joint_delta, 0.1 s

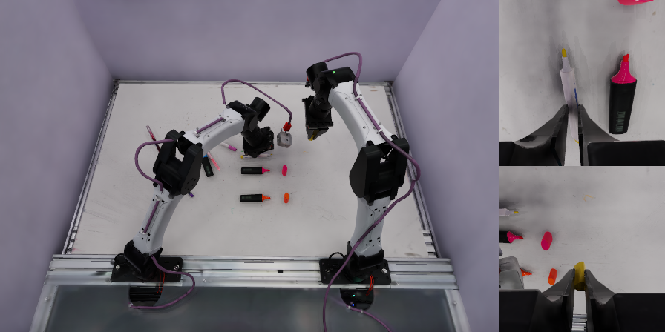R joints 16 116 113 -74 1 15, 386 -187 163, 20 5 -98, 2 -100 -4, 12. L joints -37 136 115 -54 17 52, 389 -15 38, 3 -38 -93, -100 1 -3, 10. Camera -157 2 954, 48 1 -88, 1 -100 0

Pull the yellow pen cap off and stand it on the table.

R499498516477527505488 L499510494489499499490
